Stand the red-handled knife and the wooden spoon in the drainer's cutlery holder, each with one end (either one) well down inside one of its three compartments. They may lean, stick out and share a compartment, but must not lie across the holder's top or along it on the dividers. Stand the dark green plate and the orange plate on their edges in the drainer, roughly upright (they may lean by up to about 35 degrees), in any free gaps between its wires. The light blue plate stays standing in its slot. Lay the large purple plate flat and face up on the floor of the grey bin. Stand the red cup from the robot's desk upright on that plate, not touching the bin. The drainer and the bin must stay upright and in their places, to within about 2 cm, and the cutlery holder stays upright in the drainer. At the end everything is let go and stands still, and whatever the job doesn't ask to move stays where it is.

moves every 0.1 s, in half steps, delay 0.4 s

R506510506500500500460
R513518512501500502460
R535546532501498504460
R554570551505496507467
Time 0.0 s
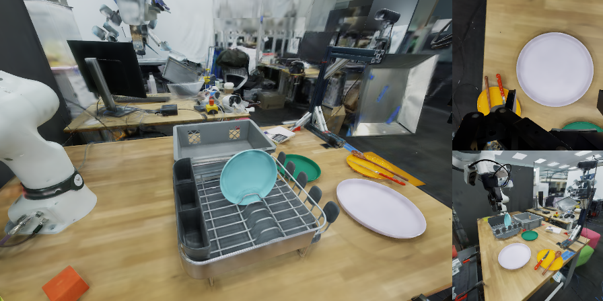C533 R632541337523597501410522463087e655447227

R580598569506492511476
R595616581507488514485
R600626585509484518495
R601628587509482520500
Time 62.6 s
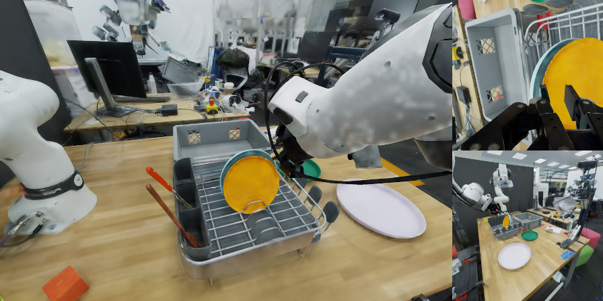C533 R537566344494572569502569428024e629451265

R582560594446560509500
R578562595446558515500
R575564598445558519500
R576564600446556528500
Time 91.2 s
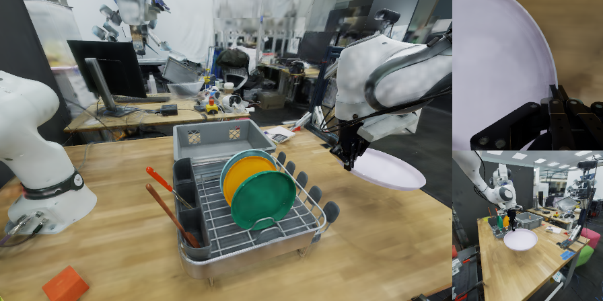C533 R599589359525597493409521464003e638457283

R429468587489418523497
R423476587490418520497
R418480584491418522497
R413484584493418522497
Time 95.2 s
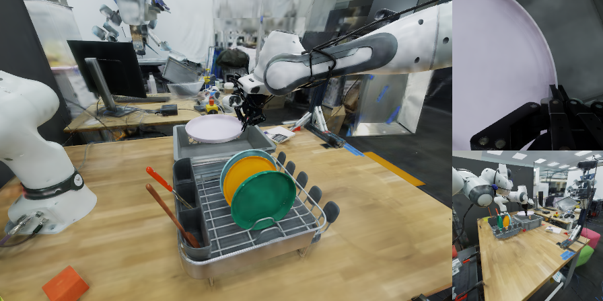C533 R520586414474595517594529481003e618509315

hold
hold
hold
hold
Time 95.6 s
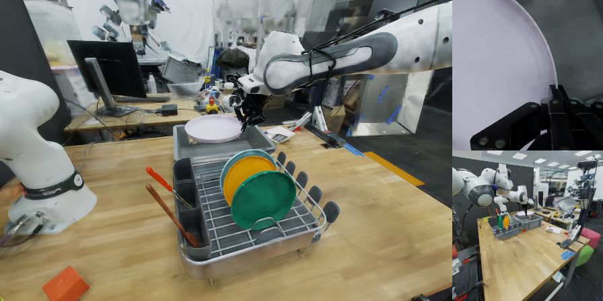C533 R520586414474595517594529480003e618509315

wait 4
R499496498
R499496498
R499494498
R499496498
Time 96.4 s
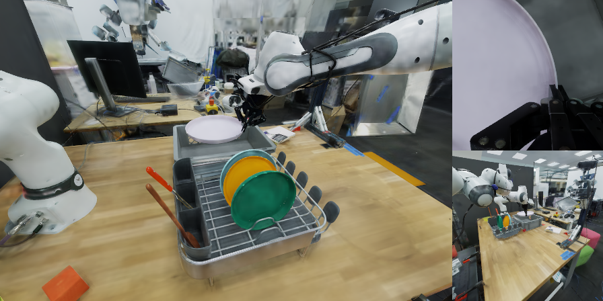C533 R520586414474595517594529480003e618508315

hold
hold
hold
hold
hold
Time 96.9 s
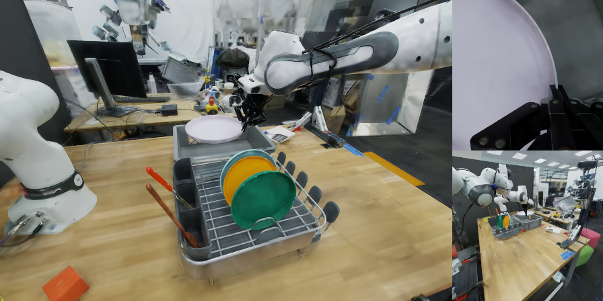C533 R520586413474595517594529480003e618508315

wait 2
R498508505
R498518507
R499538509503498501497
R498558513
R498574513
R499584515
R497584516
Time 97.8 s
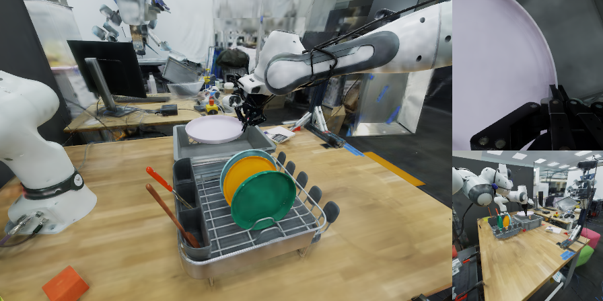C533 R521586413474595516594529481003e619508316

R495582517
R493580517
R492578520506498500497
R491578522506498500497
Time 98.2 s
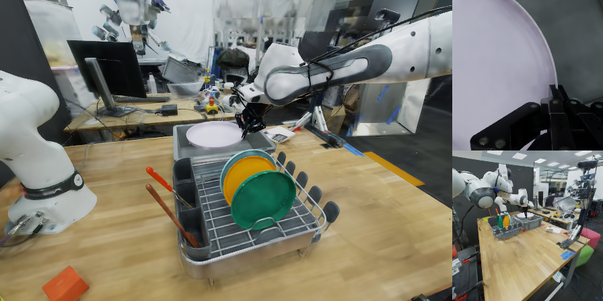C533 R521595413473595515594530481003e619512316

R491578522506498498497
R491574522508500497497
R489570523508500499497
R490562520508500499497
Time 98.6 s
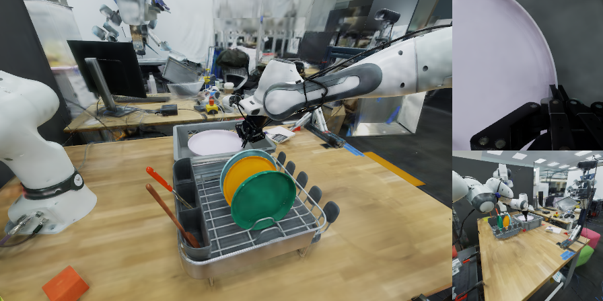C533 R522605412472595514593530481003e618517317

R492556520508500499497
R494546519508500497497
R493538517508498497497
R493528517508498497497
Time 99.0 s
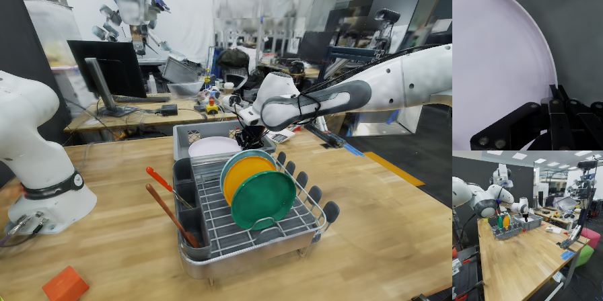C533 R521615412472595514593530481003e616524317

R495520517508500497497
R497516516508500497497
R497514516506500498497
R497514516506500498497
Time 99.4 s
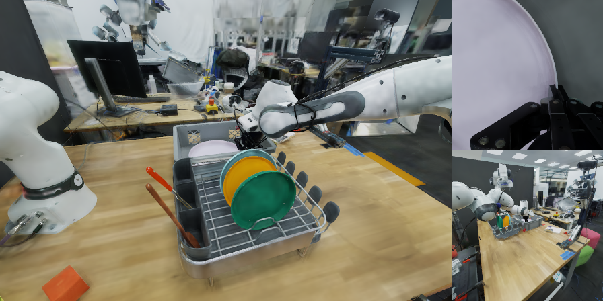C533 R521620413472595514593530481003e615529316

R498514513506500498497
R498512513506500498497
R502500516
R504494518
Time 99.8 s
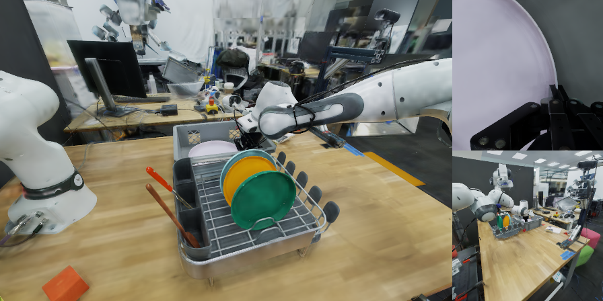C533 R521621413472595515593531481003e614530316

R506492517
R507492513
R505492509
R503494503
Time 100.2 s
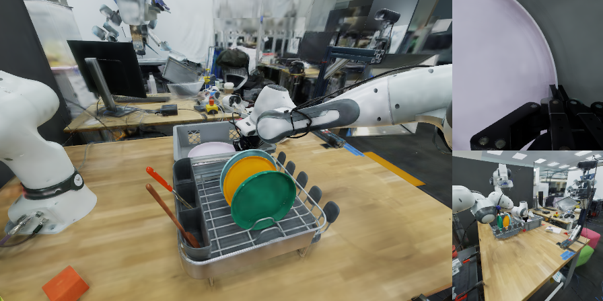C533 R520623413472595516594530482003e613533315

R502496499
R501498496
R501498496
R501498496
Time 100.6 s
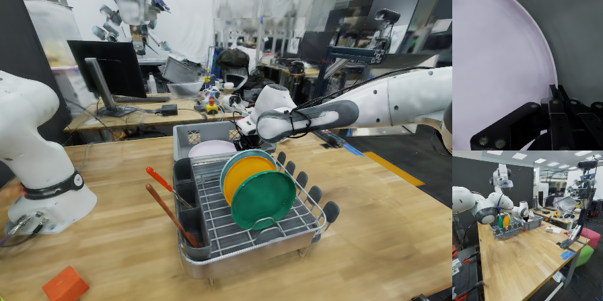C533 R520623415472595517594531482003e612534314

R501498496
R501498496
R499498496
R499498496
R499496496
R499496498
R499496498
hold
R499498498499500498515
R501498497499500498515
R500500500500500500513
hold
R502504499
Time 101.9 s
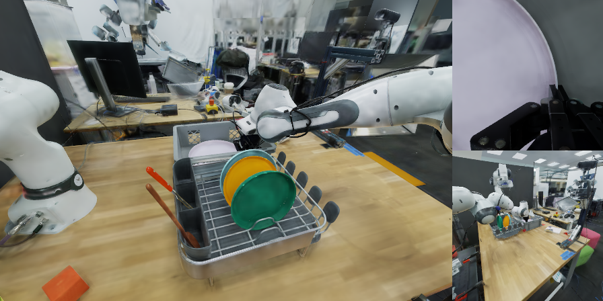C533 R520622415473595517594530483003e612534314

R501506497
R501506497
R502506499
R502504499
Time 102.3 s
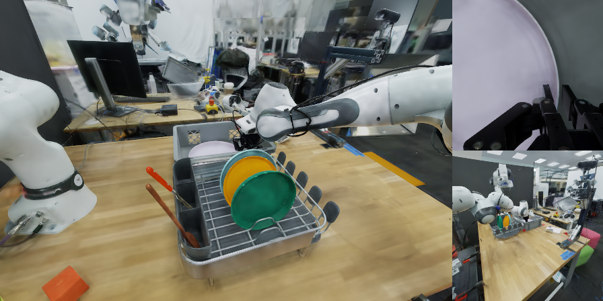C533 R520622415473595517594530483017e612533314

R503504501
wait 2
R504492501
R504480499
R505448496
R504418494
R505384490
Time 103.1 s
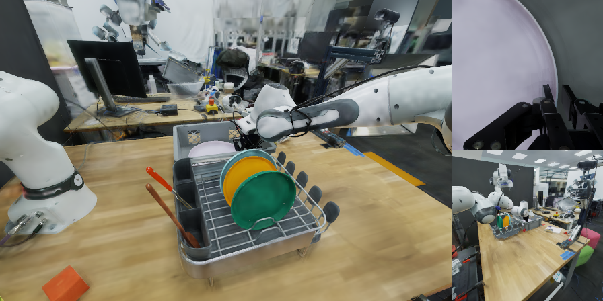C533 R520622415473595517594530483017e612533314

R507362483
R509352478
R511350471
R521358452496508495500
